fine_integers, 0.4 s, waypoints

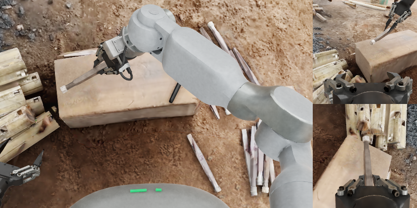R 524 155 228, -1 52 -85, 82 49 29, 18. L 300 328 248, 79 -22 -57, -27 -96 0, 97. Camera 128 -17 1258, 28 0 -96, 1 -100 0
52362,15544,22788,-12985,-24806,-6949,1805,30024,32782,24843,26530,-3602,13882,9660

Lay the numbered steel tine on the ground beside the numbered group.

45369,3252,22688,-18543,-21112,-8149,0,30024,32782,24843,26530,-3602,13882,9660
